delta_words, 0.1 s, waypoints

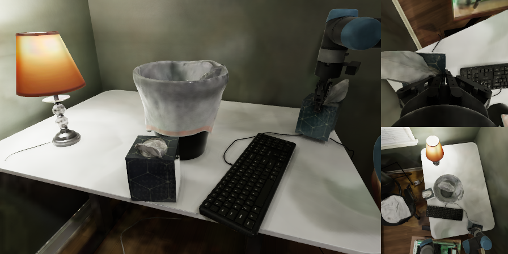R 447 298 763, 0 100 1, -63 0 -77, 6. Camera 433, 0 44 90, 100 0 0

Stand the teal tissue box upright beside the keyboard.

R down 12 near 2 tipaway 0 close 6
